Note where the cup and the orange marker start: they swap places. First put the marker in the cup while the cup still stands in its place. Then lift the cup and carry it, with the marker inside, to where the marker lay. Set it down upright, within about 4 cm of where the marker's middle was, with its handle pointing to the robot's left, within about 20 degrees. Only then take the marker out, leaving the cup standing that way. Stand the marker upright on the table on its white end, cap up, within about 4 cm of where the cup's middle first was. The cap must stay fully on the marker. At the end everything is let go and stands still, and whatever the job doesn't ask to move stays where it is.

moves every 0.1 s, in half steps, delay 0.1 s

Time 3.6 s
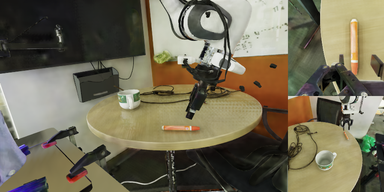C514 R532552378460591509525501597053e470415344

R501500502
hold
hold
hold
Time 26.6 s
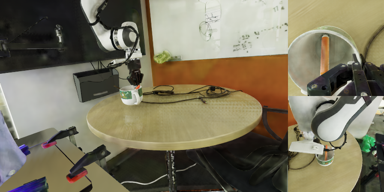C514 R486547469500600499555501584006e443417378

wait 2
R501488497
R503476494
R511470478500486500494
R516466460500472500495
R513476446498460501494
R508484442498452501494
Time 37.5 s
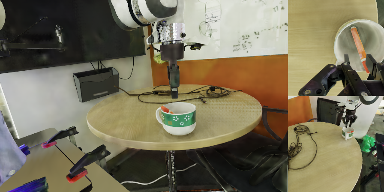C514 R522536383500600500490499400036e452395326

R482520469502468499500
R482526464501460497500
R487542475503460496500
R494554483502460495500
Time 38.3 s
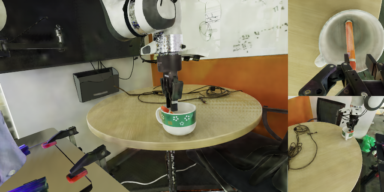C514 R518545375499600498520498402036e455397323

R508546516
R513534516
R513526516
R512522514
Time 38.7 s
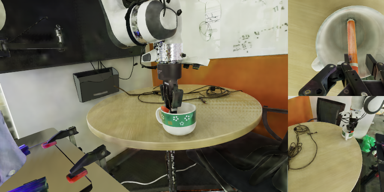C514 R517550375498600499521499402036e459400323

R512522514503500496494
R511522512503500496494
R511522512503500496493
R511520512
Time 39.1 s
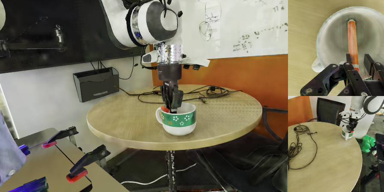C514 R517550375498600499521500402030e460400323

R511520512502500495494
R511520512
R507518510501502497473
R505512509500502500477
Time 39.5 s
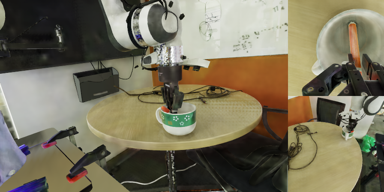C514 R518551376500600499522500402023e460401323

R505506504500502500479
R503504501500500500484
R502504499500500500484
R502502499500500500484
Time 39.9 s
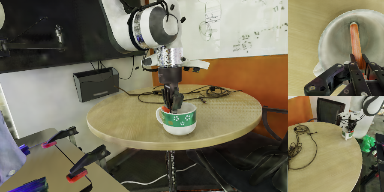C514 R519553377500600500521500402016e461402323

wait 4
R495492498
R492480497
R480444497
R470410493
R463366490499500503490
R456338480494500505490
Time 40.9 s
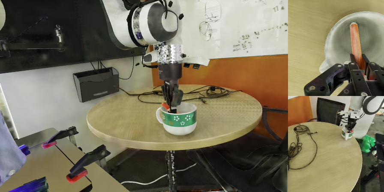C514 R519548380499600503520503402016e458400323

R440342497488500511490
R424360519484500517490
R416406543485500519490e418466533
R420442559489500522490e471488513
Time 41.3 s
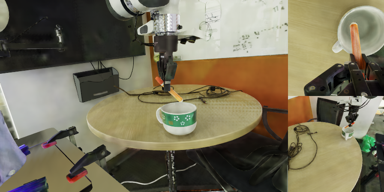C514 R514527384494600501518502402016e444391325

R429470564492504524490
R448486543496506522490
R451490553497506524490
R449492562497504524490
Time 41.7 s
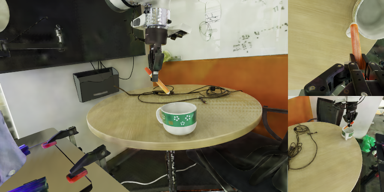C514 R506522393486599497516500401016e442391327

R441490578496504527490
R452490563495502521490
R453490562495502521490
R454490564496504522490
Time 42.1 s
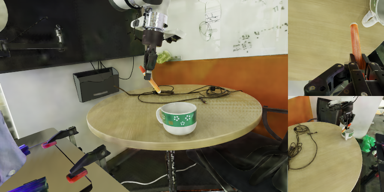C514 R500521404476597497514501401016e450394327

R450488573495504525490
R458488558495502521490
R458492562495502521490
R455496566496502522490
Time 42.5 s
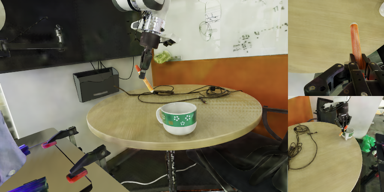C514 R494521414467594497511501401016e457399330

R452498577495502525490
R460496561497502520490
R461504563498502521490
R460508566496502522490
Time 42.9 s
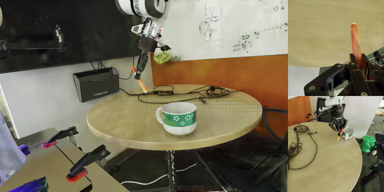C514 R489522423459591497508500400016e464405333

R457512574497502524490
R464506561498500521490
R462512562499500523490
R463516564499502523490
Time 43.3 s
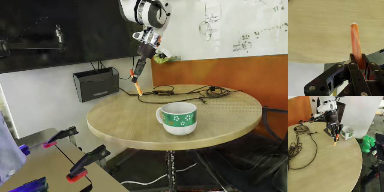C514 R484527434450587497506500400016e471414340

R463520573499504525490
R468510559499502521490
R467510562500502522490
R468508564501502524490
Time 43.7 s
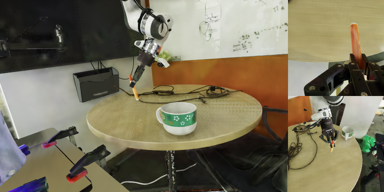C514 R480535443443582497503499400016e476425346

R468506564501502524490
R469502561501502524490
R475490547503502519490
R479482542502502517490
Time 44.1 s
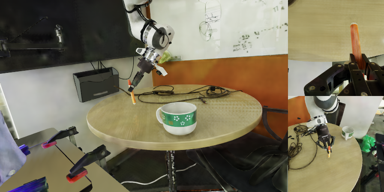C514 R477540449438578497502498400016e479434352

R483476536504500516490
R483472533503500514490
R482470530503500514490
R482470527505500513490
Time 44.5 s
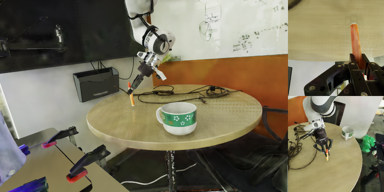C514 R476544454434575498501498400016e480440356

R483468524505500513490
R483468524504500512490
R485468523504498512490
R486464521503498510490
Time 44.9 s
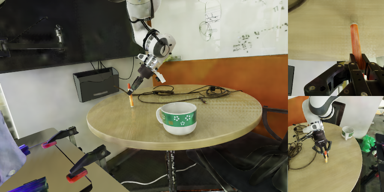C514 R474546457431573499499498400016e480444358

R487460518503498510490
R489458513505498509490
R489456510504498507490
R490454507504498507490
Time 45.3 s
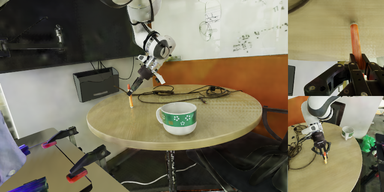C514 R474547458430572499499498400016e480446359

R490454507504498507490
R492460506505498504490
R495468503
R496478497
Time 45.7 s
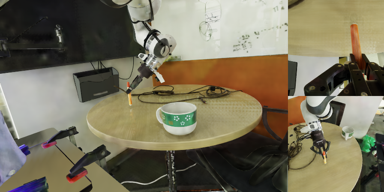C514 R473544459428570500498498400016e480446360

R497488495
R496498493
R496504493
R496506493
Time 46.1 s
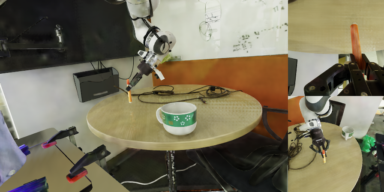C514 R473541460428570500500500400016e479444360

R500506496
R503504496
R505502497
R504502500
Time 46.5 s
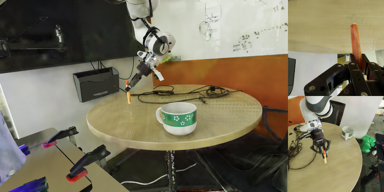C514 R472542459428569499501499400016e479444359

R504502503
hold
hold
hold
